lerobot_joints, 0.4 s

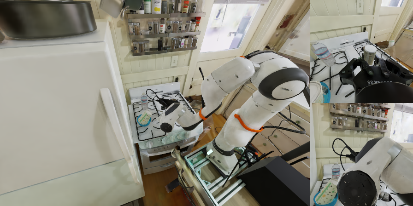R joints 26 -5 27 -151 -75 110 -35, 410 169 181, 72 -59 -36, -64 -77 -2, 43. Camera -121 582 799, 67 -33 -67, -44 -90 1
{"j1.pos": 25.6, "j2.pos": -5.1, "j3.pos": 27.0, "j4.pos": -151.0, "j5.pos": -74.7, "j6.pos": 109.5, "j7.pos": -34.7, "grip.pos": 50}

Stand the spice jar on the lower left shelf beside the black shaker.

{"j1.pos": 20.1, "j2.pos": -16.4, "j3.pos": 18.3, "j4.pos": -147.9, "j5.pos": -83.0, "j6.pos": 123.0, "j7.pos": -52.4, "grip.pos": 4}
